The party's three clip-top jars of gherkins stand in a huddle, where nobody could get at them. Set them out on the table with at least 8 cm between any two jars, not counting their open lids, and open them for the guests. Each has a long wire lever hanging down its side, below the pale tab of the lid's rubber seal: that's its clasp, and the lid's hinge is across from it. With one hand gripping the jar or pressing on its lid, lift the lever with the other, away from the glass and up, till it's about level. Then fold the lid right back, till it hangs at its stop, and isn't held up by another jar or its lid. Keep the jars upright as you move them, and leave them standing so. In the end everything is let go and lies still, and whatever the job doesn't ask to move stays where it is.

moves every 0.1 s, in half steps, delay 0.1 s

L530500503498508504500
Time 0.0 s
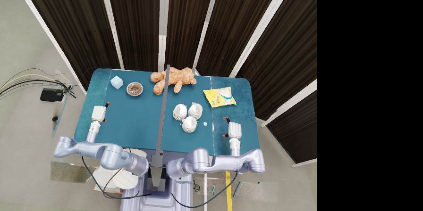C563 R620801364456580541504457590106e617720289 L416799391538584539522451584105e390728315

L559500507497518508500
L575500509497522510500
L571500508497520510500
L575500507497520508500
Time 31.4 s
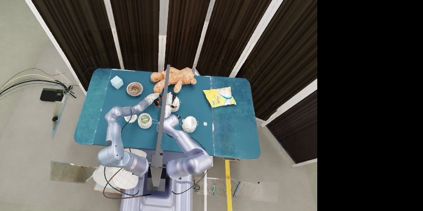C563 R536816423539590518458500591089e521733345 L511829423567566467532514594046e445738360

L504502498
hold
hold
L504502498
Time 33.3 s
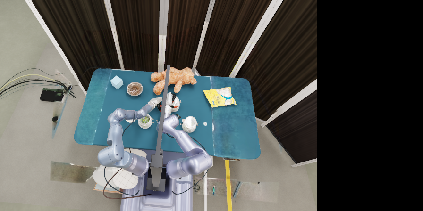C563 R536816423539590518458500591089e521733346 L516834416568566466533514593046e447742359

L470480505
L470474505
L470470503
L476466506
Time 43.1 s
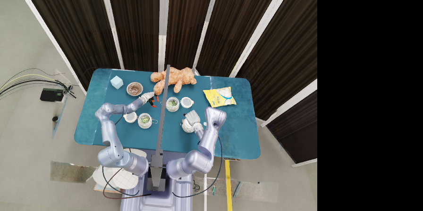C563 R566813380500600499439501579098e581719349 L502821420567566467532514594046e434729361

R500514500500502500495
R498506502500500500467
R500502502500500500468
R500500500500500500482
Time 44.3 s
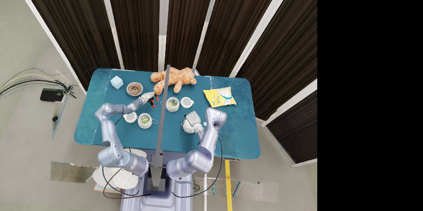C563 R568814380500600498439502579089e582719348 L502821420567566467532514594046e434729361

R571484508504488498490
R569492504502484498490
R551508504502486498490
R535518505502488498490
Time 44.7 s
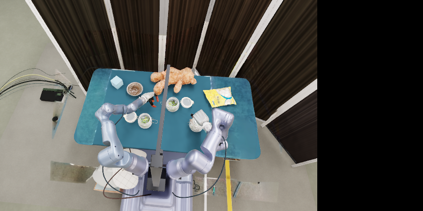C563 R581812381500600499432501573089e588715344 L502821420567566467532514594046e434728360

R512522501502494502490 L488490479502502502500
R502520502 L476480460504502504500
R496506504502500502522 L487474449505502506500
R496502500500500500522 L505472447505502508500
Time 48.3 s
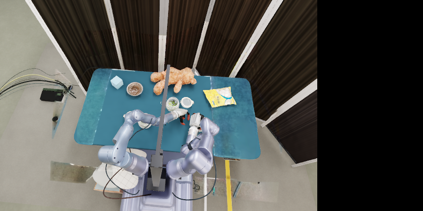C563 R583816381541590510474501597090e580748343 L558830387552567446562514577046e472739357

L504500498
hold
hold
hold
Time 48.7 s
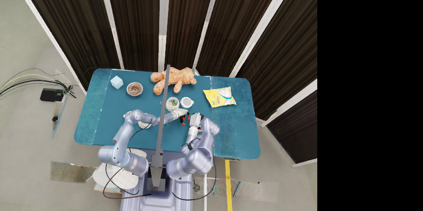C563 R583816381541591511475500597090e580748343 L559830386552567446562514577046e473739357

hold
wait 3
L516520497
L534542493
L528536473
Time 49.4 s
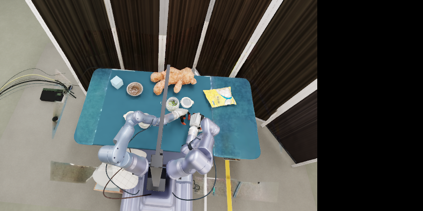C563 R583816381541591511475500597090e580748343 L560831387553567447561513578046e474740356

L517520462
L504504476
L494500482
L490498483
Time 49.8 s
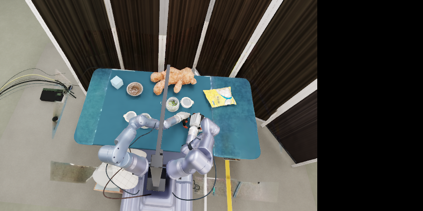C563 R583816381541590510475500597090e580748343 L564835382552566446562514577046e478744352

L491496489
L484492499
L476488506
L473486508
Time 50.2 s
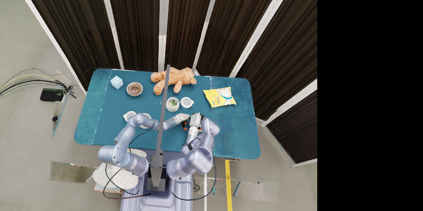C563 R583816381541590510475500597090e580748343 L562834379552566445562514577046e475743354

L473482510
L473476510
L473470512
L479468512
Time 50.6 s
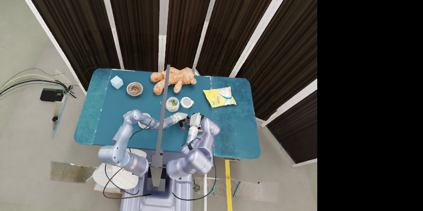C563 R583816381541590510475500597090e580748343 L557830379552566445563514577046e471739357

L483466512
L478478518
L472492527
L476500522
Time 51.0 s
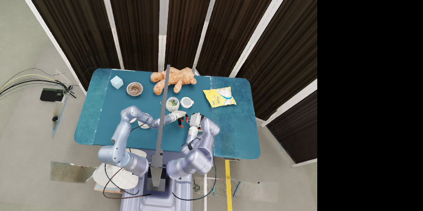C563 R583816381541590510475500597090e580748343 L554825381552566446562514577046e467733360

L476482518
L470464523
L478474524
L489492513
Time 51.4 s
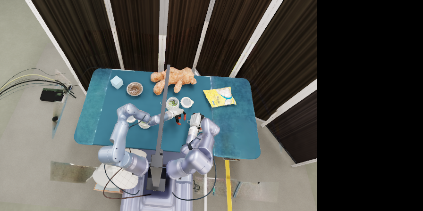C563 R583816381541591510475500597090e580748343 L550822383552566445563514577046e463730362

L496502498
L496502500
L494500503
L494500503
L496500504
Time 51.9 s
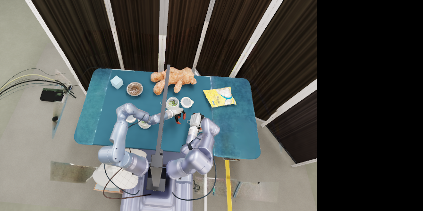C563 R583816381541591510475500597090e580748343 L549820385552566446562514577046e462729362

hold
hold
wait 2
R504492500501500512490
R508486501502500524490
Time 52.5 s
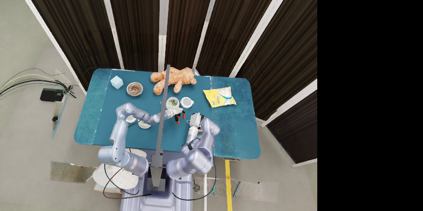C563 R583816381539591511475500597090e581747342 L548820385552566446562514577046e462729362

R516480501503500530490
R518476498503500534490
R522476498503500536490
R524476498503500536490e569436460
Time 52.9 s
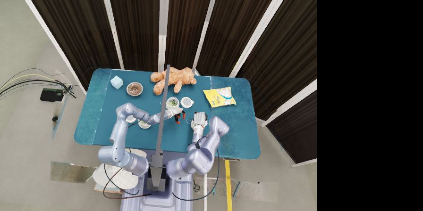C563 R584813381514598513476491597090e591737340 L548820385552566446562514577046e462729362

R526478498503500534490e562436452
R528478498503502534490
R530480497503502534490
R532482497505500534490
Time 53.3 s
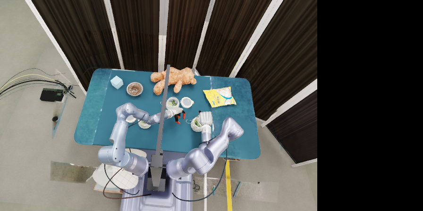C563 R586809381484598514480482596090e602725331 L548820385552566446562514577046e462729362

R534484499505500532490
R534484499505500532490
R534486499505500532490
R536488499505500532490
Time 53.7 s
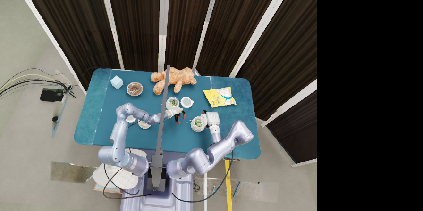C563 R590807380456588517487475596090e608716323 L548820385552566446562514577046e462729362

R536490499505500532490
R534490499505500532490
R532492499507500532490
R532494499507500532490
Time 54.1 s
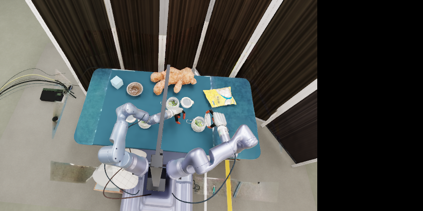C563 R595806380435574519495471596090e611715317 L548820385552566446562514577046e462729362

R530498497507498534490
R528500498507498534490
R526500498507500534490
R524502498507500534490
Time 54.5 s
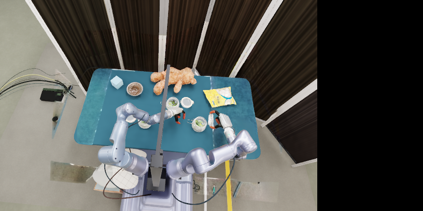C563 R601806379415549521505468595090e613725313 L548820385552566446562514577046e462729362

R520502498507498530490
R516504499506498526490
R508500497505498512521
R502498498504500500521
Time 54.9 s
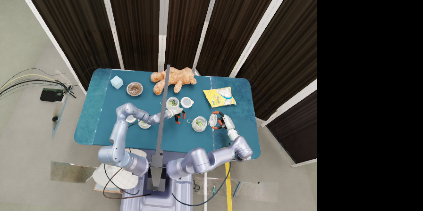C563 R605807379407529522512468594090e613736310 L548820385552566446562514577046e462729362

R502496500502500498510
R502494500
R502492500
R502492500
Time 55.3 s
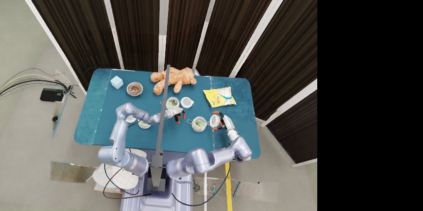C563 R605808379407529522512468594098e612737309 L548820385552566446562514577046e462729362

R502496500
R514510503495500494500
R527526506489500489500
R529538505485500487500
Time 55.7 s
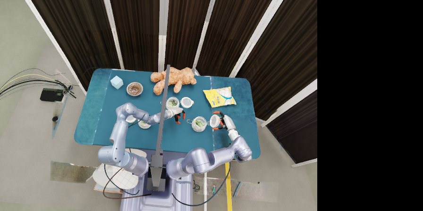C563 R607809379408532521511469594098e612737310 L548820385552566446562514577046e462729362

R526542504485500487500
R522546502485500487500
R518550500485500489500
R512550501485500489500
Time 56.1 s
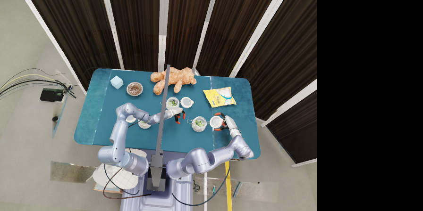C563 R612818380411542518509478597098e611738312 L548820385552566446562514577046e462729362

R506548499485500487500
R504540502485500487500
R504536502485502489500
R510528499487502489500
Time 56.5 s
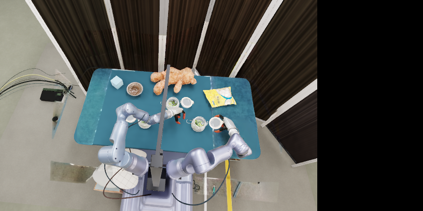C563 R614827379415552513508489599098e610738315 L548820385552566446562514577046e462729362

R514522495485500487500
R532496493485500487500
R544472496487500487500
R544454498491500491500 L494482501500502500540
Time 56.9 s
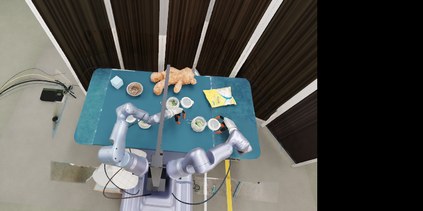C563 R619829378420560508508498600098e610732318 L548820385552566446562514577046e461728362

R530444499 L486464503500502500540
R526426498e507438491 L480444506500500500540
R522408498e503424490 L476434504500500500526
R520414500 L478438506502500500513
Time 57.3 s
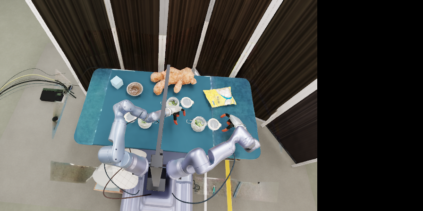C563 R625816377421561506509501600098e611721319 L545812385551566445563515576093e458721363

R514430501 L480450506502498500505
R504464500 L492472501
R500488500 L500490500
hold
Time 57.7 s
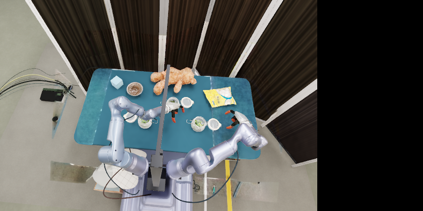C563 R628804377422562506509501600098e610711318 L542804386552566446562514577098e455713364

hold
hold
hold
hold
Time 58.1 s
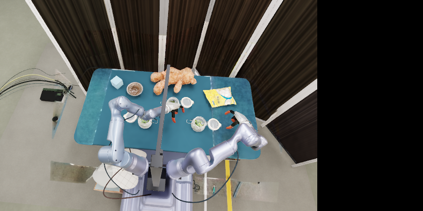C563 R628804377422562506508501600098e610711318 L542804386552566446562514577098e455713364

hold
hold
hold
hold
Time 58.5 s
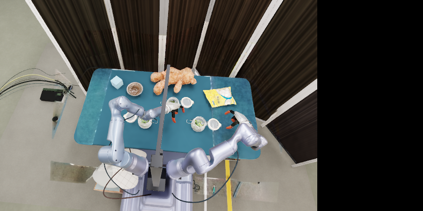C563 R627804377422562506508501600098e610711318 L542804386552566446562514577099e455713364

hold
hold
hold
hold
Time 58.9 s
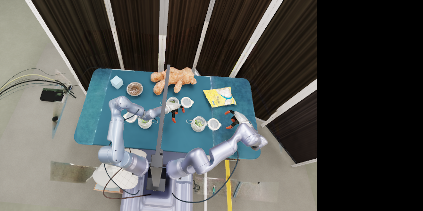C563 R627804377422562506508501600098e610711318 L542804386552566446562514577099e455713364

done
